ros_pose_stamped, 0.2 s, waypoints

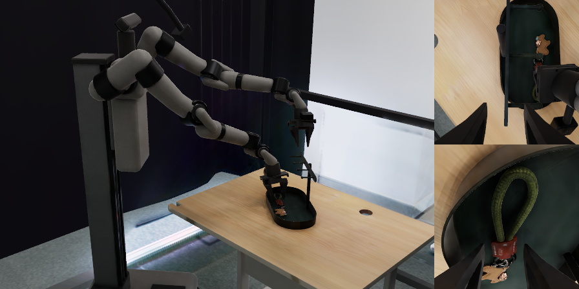R 538 25 27, 21 -21 -95, 96 24 16, 38. L 624 84 228, 8 -48 -87, -99 -16 0, 35. Camera 472 -1756 889, -9 94 -34, 100 10 0
right_pose: {position: {x: 0.5375, y: 0.0249, z: 0.0274}, orientation: {x: 0.617, y: 0.772, z: -0.016, w: 0.150}}
right_gripper: {position: 0.0382}
left_pose: {position: {x: 0.6241, y: 0.0836, z: 0.2281}, orientation: {x: 0.738, y: -0.625, z: 0.194, w: 0.164}}
left_gripper: {position: 0.0353}

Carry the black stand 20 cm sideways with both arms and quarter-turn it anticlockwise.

right_pose: {position: {x: 0.5267, y: 0.0275, z: 0.0508}, orientation: {x: 0.620, y: 0.771, z: -0.023, w: 0.141}}
right_gripper: {position: 0.0404}
left_pose: {position: {x: 0.6242, y: 0.0837, z: 0.2282}, orientation: {x: 0.739, y: -0.625, z: 0.194, w: 0.164}}
left_gripper: {position: 0.0351}
